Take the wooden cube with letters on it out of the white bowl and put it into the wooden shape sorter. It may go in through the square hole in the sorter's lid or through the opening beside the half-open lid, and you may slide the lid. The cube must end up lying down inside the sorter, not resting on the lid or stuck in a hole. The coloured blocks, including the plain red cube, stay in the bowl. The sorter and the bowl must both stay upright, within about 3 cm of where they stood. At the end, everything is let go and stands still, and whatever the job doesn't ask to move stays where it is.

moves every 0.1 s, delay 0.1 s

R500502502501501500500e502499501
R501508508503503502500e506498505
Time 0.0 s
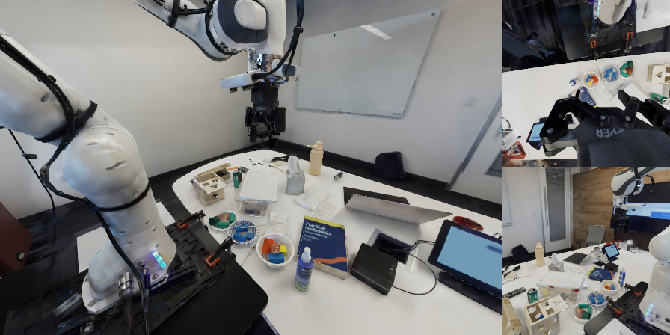C527 R506544367496599487446509584088e405454319

R503516518506507503500e513495512
R506527530509513506500e523493520
R510538538512518508500e533491528
R515548543514524509500e542491535
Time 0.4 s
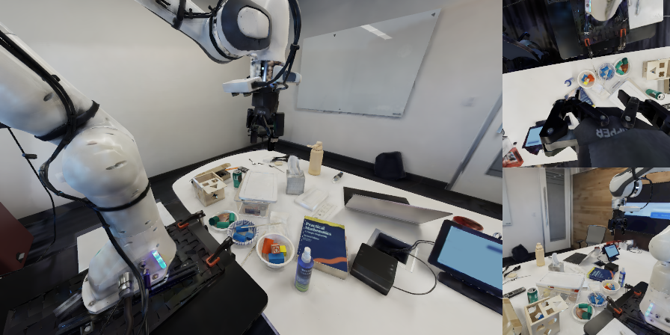C527 R505548372492599494451501587088e408453322

R521556545514530511500e551492540
R526563544514536512500e559495543
R531569540514541513500e566500544
R536575533512546513500e571505543
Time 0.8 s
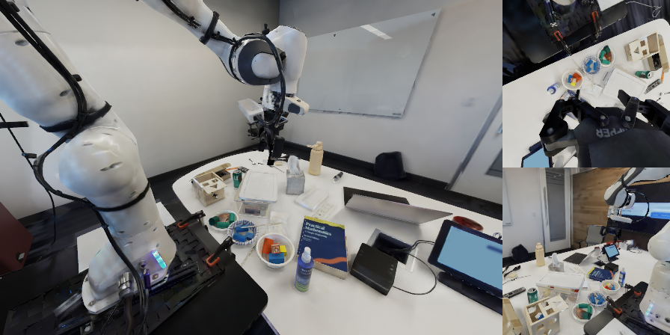C527 R510564386483597514479482596088e421451331

R539581523510550514500e575512541
R540587511507553514500e578519538
R539591499503555515500e579525535
R535594486500557515500e578531530
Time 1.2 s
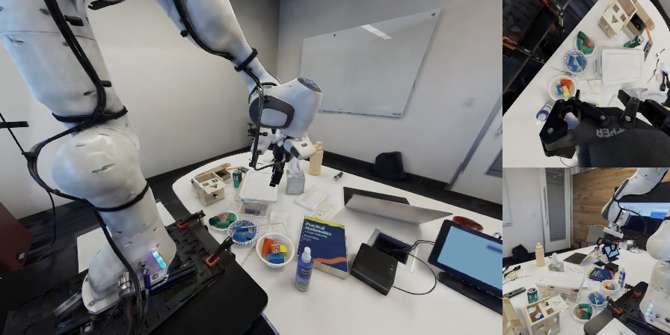C527 R519588392482592534530472591088e441454342

R529595475497556515500e576536525
R520594465494555514500e571540520
R511590458492551513500e565542515
R502582456491547512500e557541510
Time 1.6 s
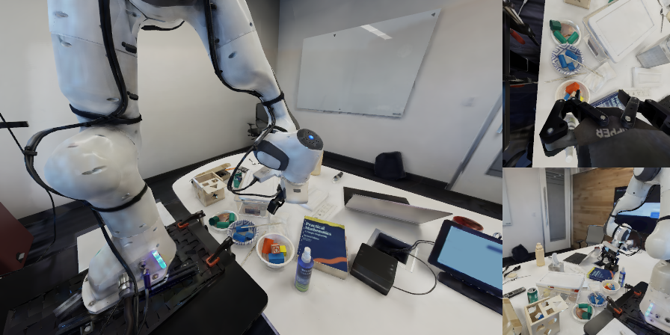C527 R525616383490591539577482561088e461463348

R496572457491542511500e549539507
R493559462491536510500e540535504
R493545469493529508500e531528502
R497530481495520505500e521520500
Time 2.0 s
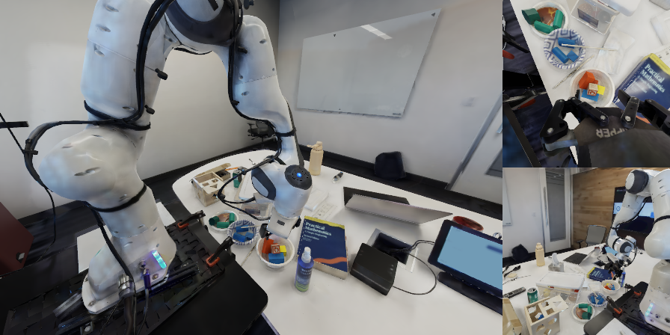C527 R521637369494594533596497526088e475473351

R502516491497513502500e512512499
R506506498499508500500
R507501501500505499500
R507499502500504499500
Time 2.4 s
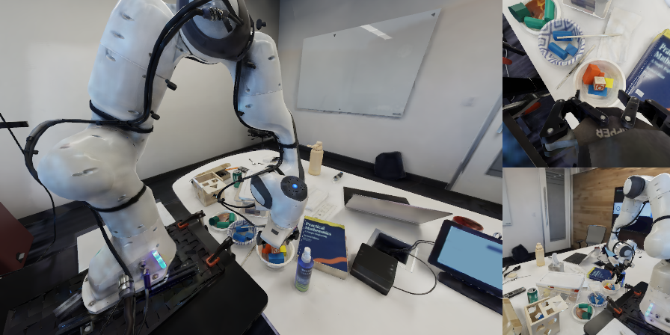C527 R519643365494595530599501515088e479477351

R506499501500503499500
R505499501500503499500
R504500500
R503500500
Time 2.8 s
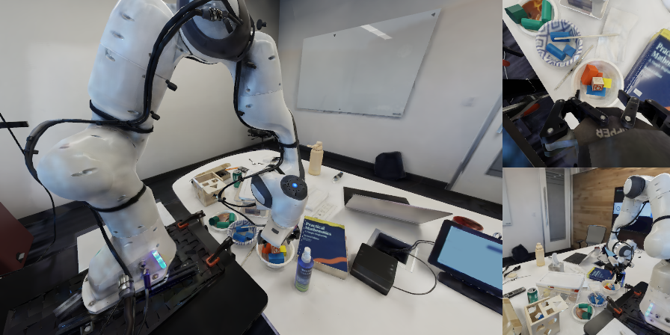C527 R520643365495595530599501513088e479477351

hold
hold
hold
hold
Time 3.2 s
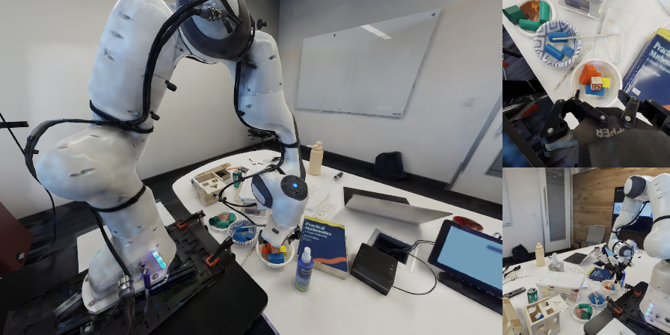C527 R521642365496595531599500512088e480477351

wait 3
R500509503500499500470
R500517507500498500470
R500522508500498500473
R500525508500498500484
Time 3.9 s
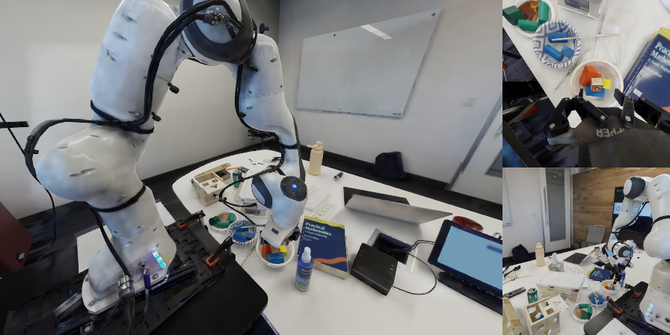C527 R520644367496595531599501512069e481479351

R500523505500498500495
R501519503
R502513501
R503509501
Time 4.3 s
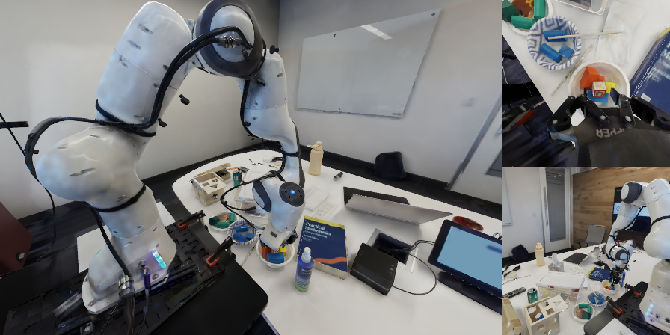C527 R520651369495595530599502512058e485484353

R503505500
R503503500
R502501499501498498460
R501500499501498499460
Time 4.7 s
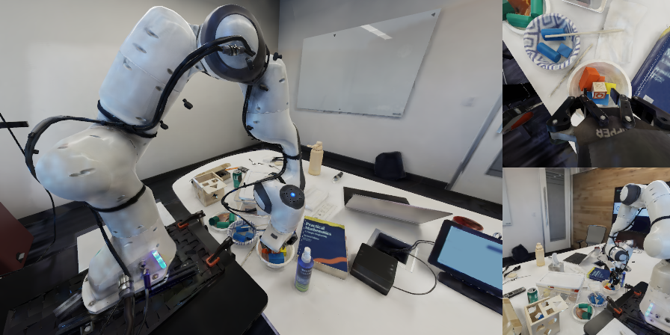C527 R520652369495595530599502512057e486486353

R501500499501498499460
R501500498500498499460
R500500499500498499466
R500500499500499499470
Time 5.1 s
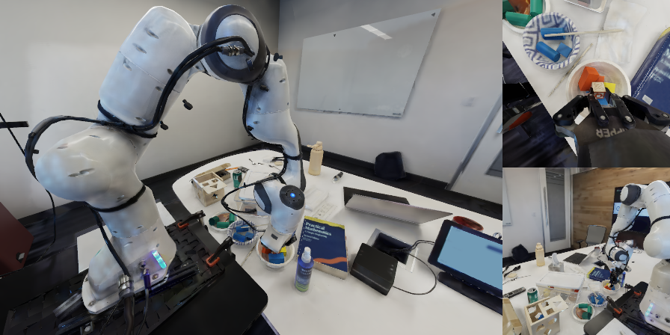C527 R520653369495595530599501513030e486486353

R500500499500500500470
R500500499500500500470
hold
hold
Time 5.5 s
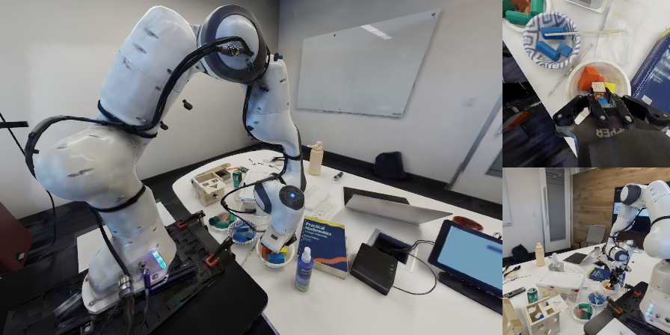C527 R521652369495595531599500513030e486485352

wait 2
R500496500
R500493500
R500481500
R500470500
R499449500
R496432499
R491419501
R486412504
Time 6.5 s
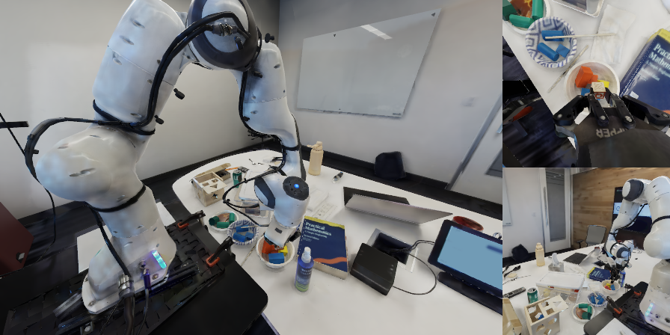C527 R524643368497596529599499514030e480479351

R482432505502501503490
R480454504502501503490
R479476502501501504490
R481490501501500504490
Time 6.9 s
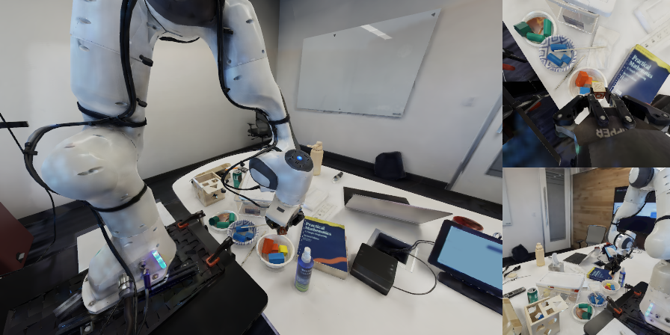C527 R525626369499595530599497514030e467467350

R484495501500500504490
R486495502501500504490
R490494502
R494493502
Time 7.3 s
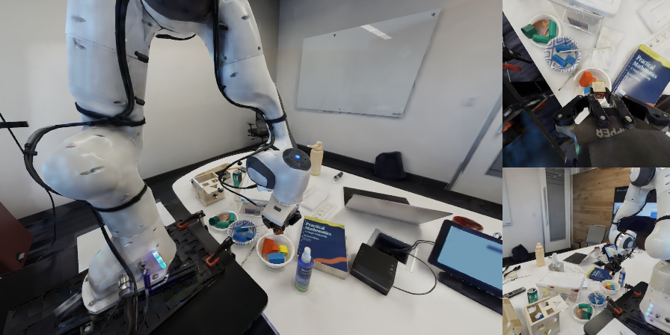C527 R521625368496595530599500514030e465465349

R498494501
R500496501
hold
hold
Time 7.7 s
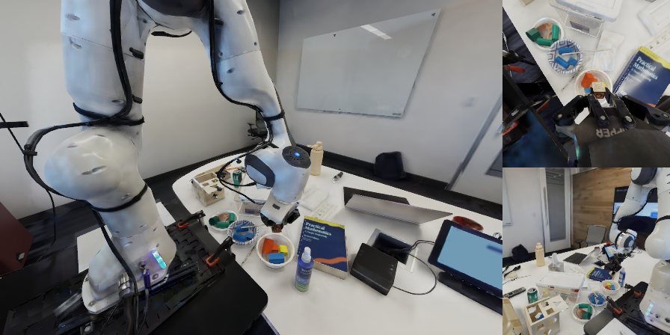C527 R520623369495595531599501513030e464464349

R500502500
R500502500
R501502500
R501502500
R501502500
R501502500
R501502500
R501502500
R501502503e502502502
R501501511499498500490e501502506
R500501525499497501490e500503511
R499500541498495502490e499504518
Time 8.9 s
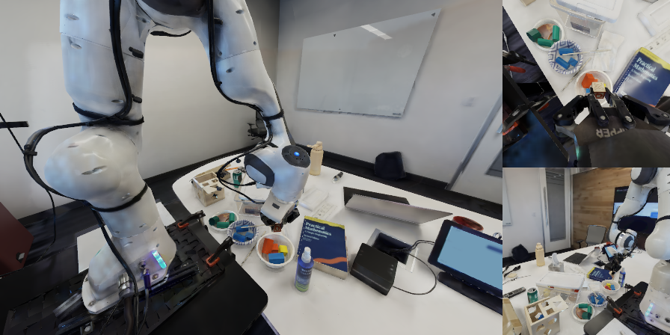C527 R520623370495595531599501514030e463464350

R498499558497493503490e498505525
R494499572497492503490e496507531
R488499583496491503490e494508536
R480500591495490503490e490510540
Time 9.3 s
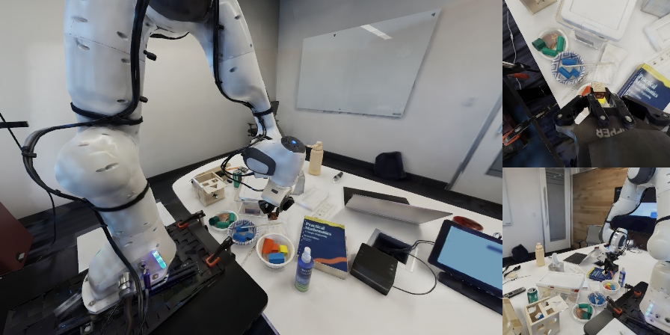C527 R518622387490596528597504522030e461464356

R471500597494489503490e487511543
R462499602493488502490e482512545
R452499603492488501490e477512546
R441499603491488500490e472513546
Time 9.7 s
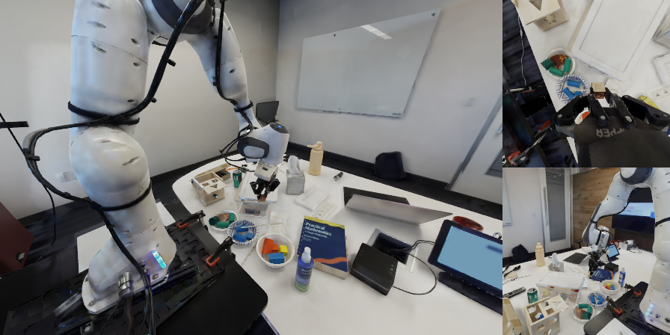C527 R507620416484597521594508534030e455466367

R431499600491488498490e467513544
R423499594491488497490e463514542
R417499587492489495490e460514539
R413498579493490494490e457514535
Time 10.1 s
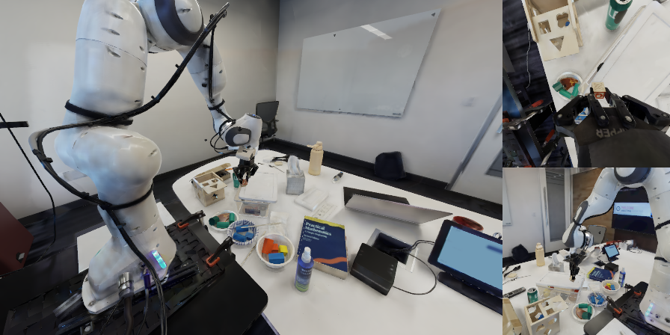C527 R484618447484598510588510546030e445468379

R410498571494490493490e456513530
R411498562495491492490e456513526
R414498552496492492490e458513522
R421499543497493492490e460512518
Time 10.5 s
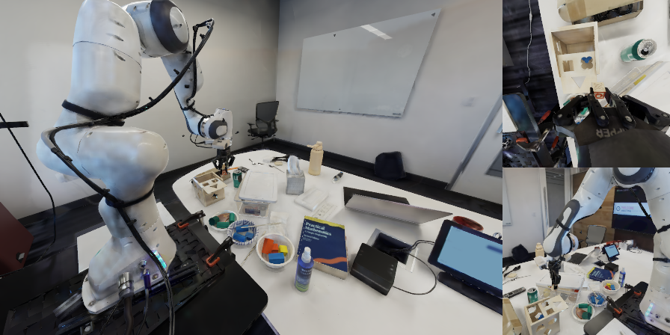C527 R454616468490600502583507555030e431470387

R430499535498494493490e465511514
R442499528498495494490e470511511
R457500522499497495490e477509509
R474501516499498496490e485508507
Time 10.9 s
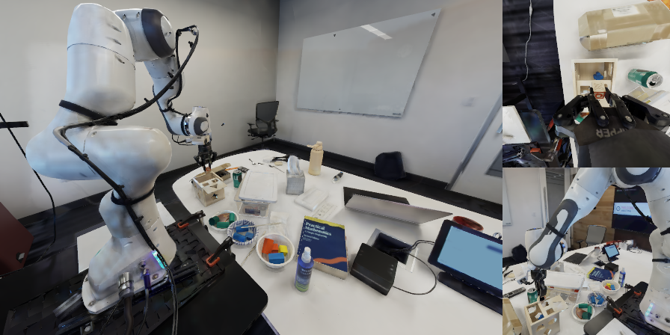C527 R430615477497600500579502561030e420472390

R489502511e492506506
R499502508
R502502506
R502502506
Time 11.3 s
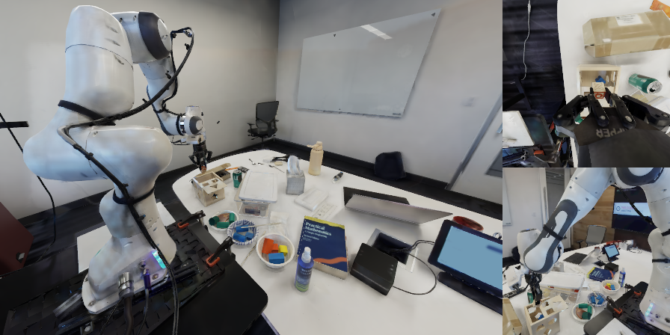C527 R426615479500600500578500562030e417473391

R500502506
R498502506
R498502505
R498501504
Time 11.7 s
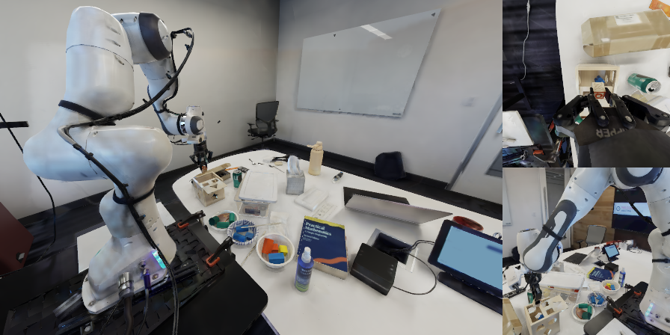C527 R426615480500600499578500562030e417474391

R499501502
hold
hold
hold
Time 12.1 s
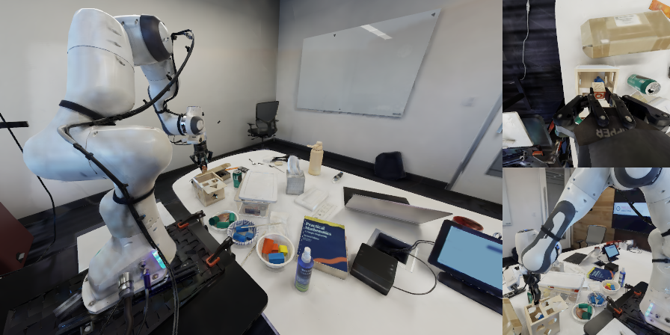C527 R426616481500600499578500562030e417475393

hold
R499512503
R499525507
R499539507
R499549507
R498541507
R497542508503501502490
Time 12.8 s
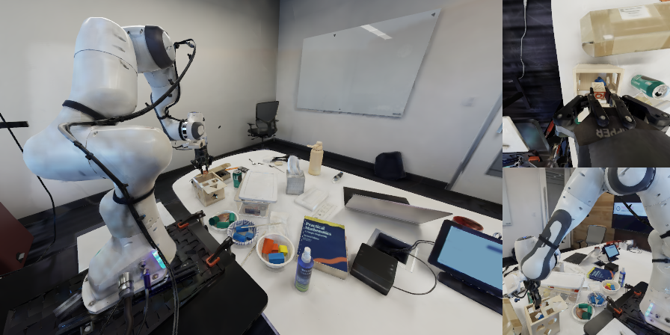C527 R426625481502600497578501563030e416480397

R497538508503501502490
R497532508503501503490
R498530508503501503490
R498527508503501503490
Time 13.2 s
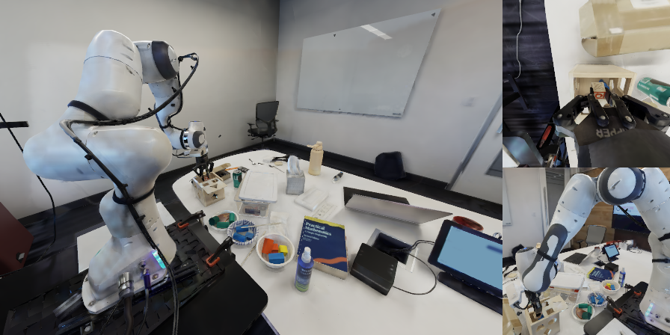C527 R426636481502600496578500563030e416486402

R498524508504501503490
R497518507504501503490
R497515507503501503490
R497513506503501503490
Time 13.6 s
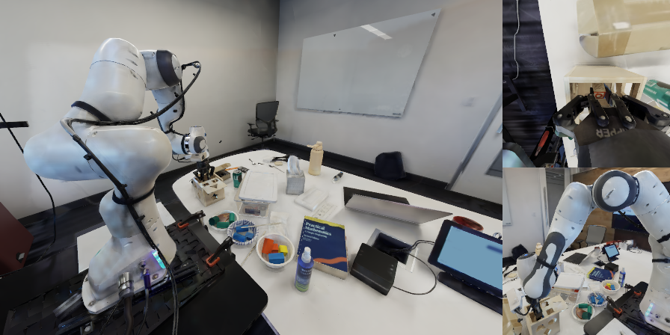C527 R426642481503600497578500563030e416491405

R497512506503501503490
R497511506503501503490
R497511505503501503490
R497511506503501503490
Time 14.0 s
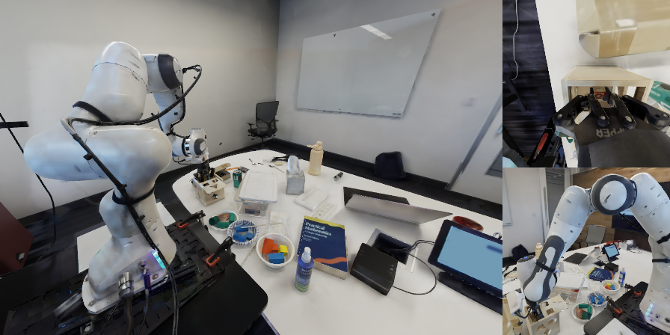C527 R426645481503600497578500563030e416493406

R498509505503501503490
R498508505503501503490
R498505505504501503514
R497503505504501503506
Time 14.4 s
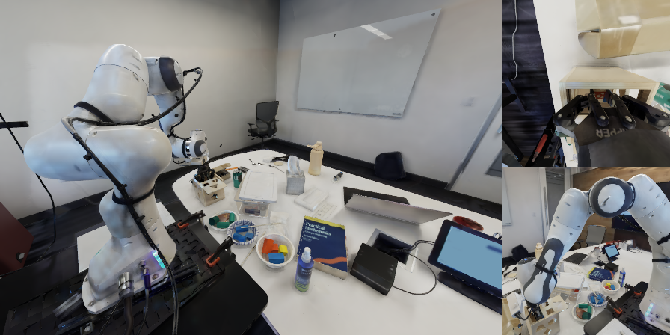C527 R426647481503600497578500563030e416495407

R497502505503501503506
R497502504503501503500
R497502504503501503500
R498502503502500503500
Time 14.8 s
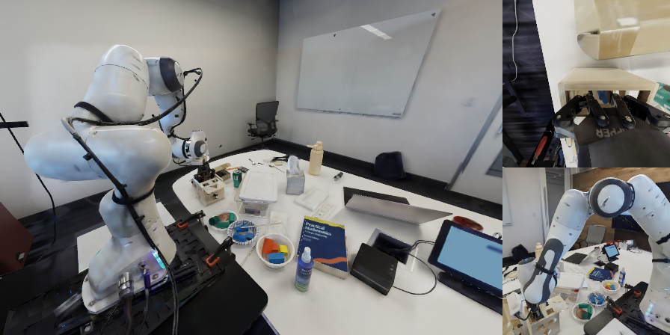C527 R426647482502600498578500562035e416495407

R500502501
hold
hold
hold
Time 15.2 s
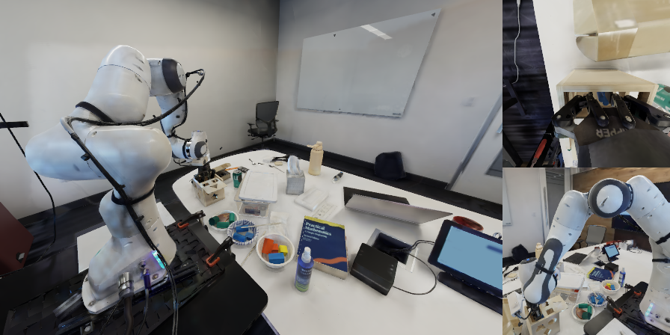C527 R426648483500600499579501562035e418495408

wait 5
R500493499
R500487499
R500471499
R500456499
R500441496499500499520
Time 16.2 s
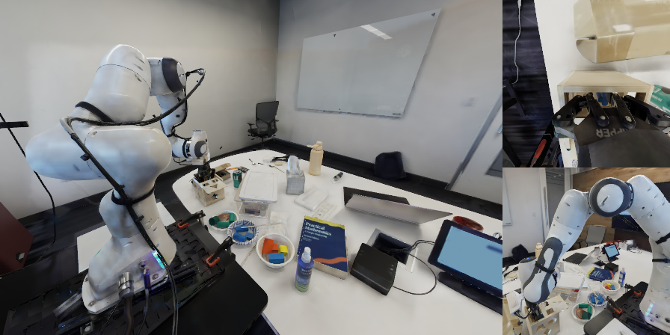C527 R426646484499600501578500562035e418494407

R501431490498500499520
R502428486497500499540
R502429483497500499539
R503438482497500498529
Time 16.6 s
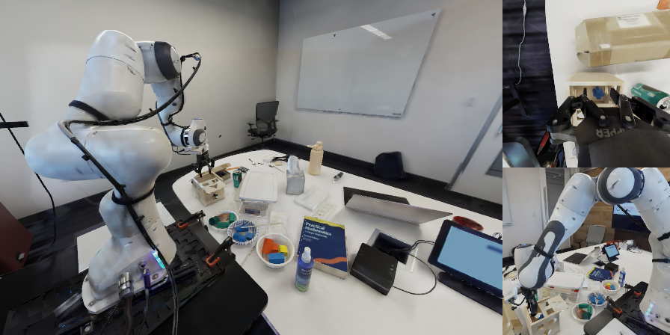C527 R425629487498600502578500562063e417485401

R504447482497500498520
R504465482497500497510
R504480483497501497500
R505490483496501497500
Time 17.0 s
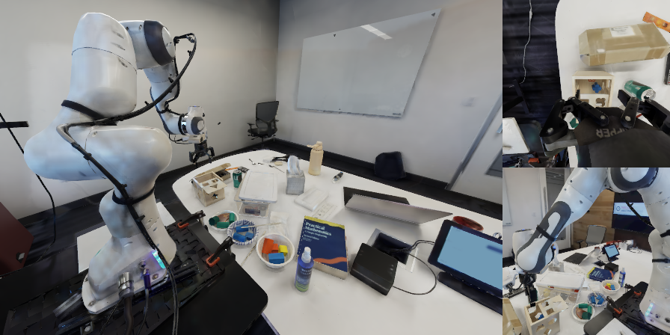C527 R425615487497600503578500563088e418476394

R505496485496501497500
R505496487497501497500
R505495488497501497500
R504494490498501498500
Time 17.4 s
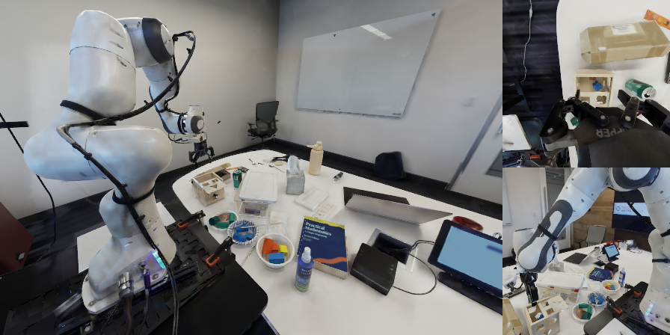C527 R425615485498600501578501563088e417475393

R502494493
R501495496
R500498498
hold
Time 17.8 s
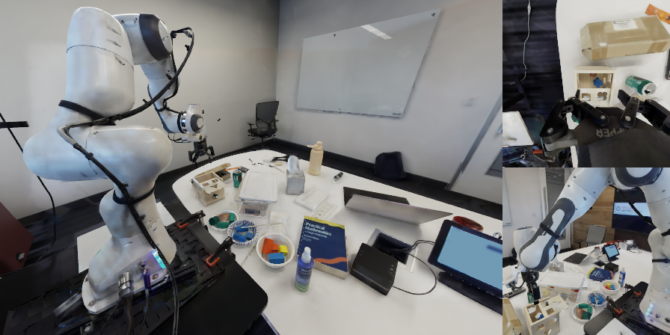C527 R426613483500600500578500562088e417474391

hold
R500502501
R500502502
R500501502
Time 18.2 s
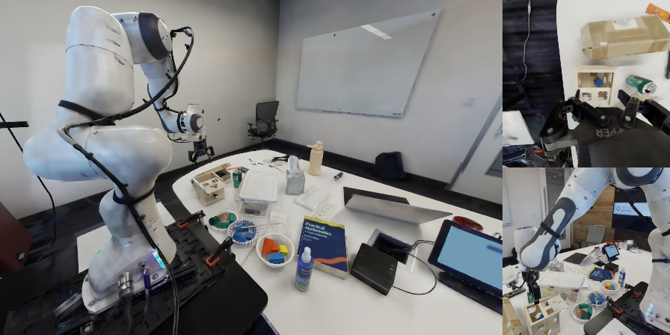C527 R426613482500600500578501562088e417473391

R500501502
R500501502
R500501502
R500501502
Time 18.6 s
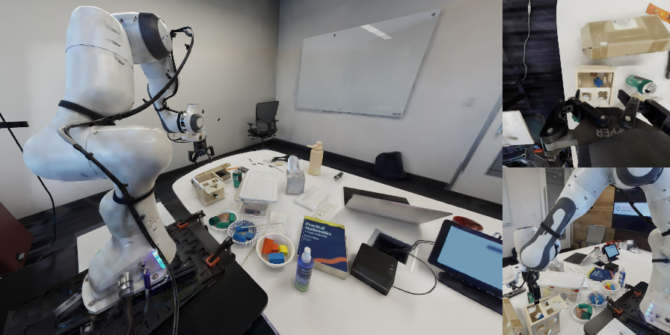C527 R426613482500600500578501562088e417473391

R500501502
R500501502
R500501502
R500501502
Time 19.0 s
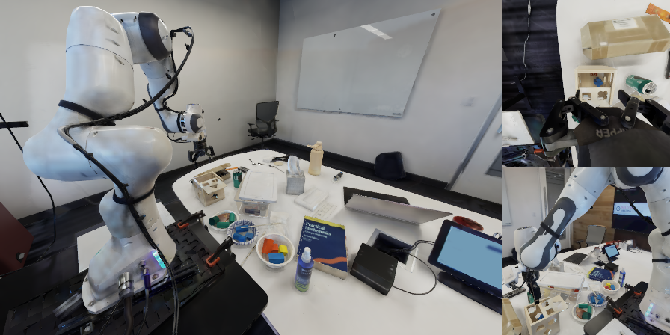C527 R426613482500600500578501562088e417473391

R500501502
R500501502
R500501502
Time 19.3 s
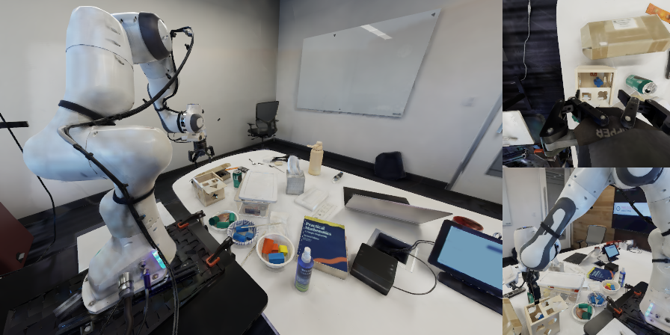C527 R426613482500600500578501562088e417473391

R500501502
R500501502
R500501502
done
